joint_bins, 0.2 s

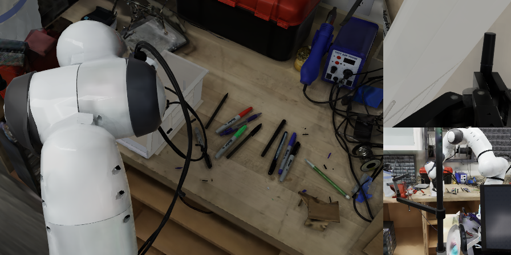R joints 42 39 -6 -104 -29 139 26, 548 324 20, 20 -32 -93, -52 77 -38, 10. Camera -100 -195 1072, 52 33 -79, 54 -84 0

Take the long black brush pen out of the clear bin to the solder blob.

133 124 124 127 129 122 131 0
